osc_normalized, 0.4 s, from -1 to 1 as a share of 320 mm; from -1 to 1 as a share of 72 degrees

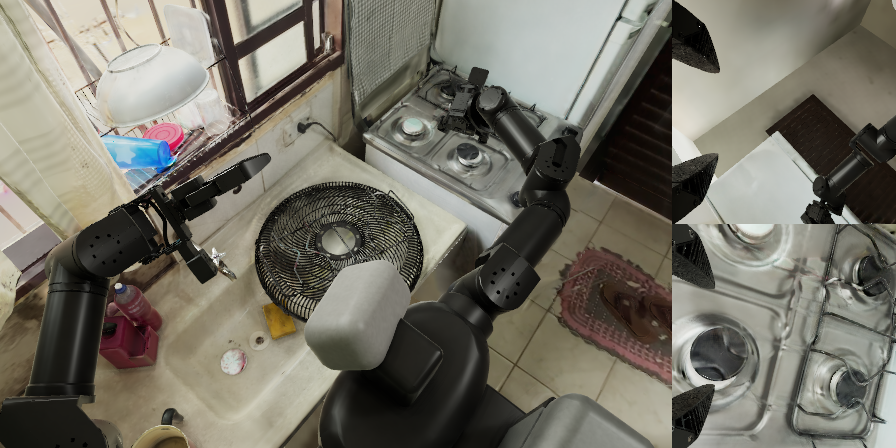R 335 -813 279, 9 -49 -87, -97 -26 4, 92. L 379 -102 727, -37 -90 24, 60 -42 -68, 80. Camera -43 214 1265, 38 -43 -82, -75 -66 0

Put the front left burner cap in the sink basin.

[-0.047, -0.029, -0.022, 0.023, -0.022, -0.043, -1.00, 0.000, 0.000, 0.000, 0.000, 0.000, 0.000, -0.73]
